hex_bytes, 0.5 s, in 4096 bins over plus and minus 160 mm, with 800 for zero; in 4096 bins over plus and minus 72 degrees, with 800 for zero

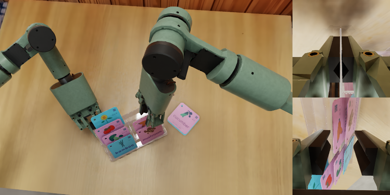R -17 649 135, -16 95 -26, 44 -16 -88, 27. L -178 747 108, 32 72 -62, 89 0 45, 2. Camera 781, -3 96 28, 100 3 0

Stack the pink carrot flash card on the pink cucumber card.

80881484080E8187FE7E1800800800800800800FFF
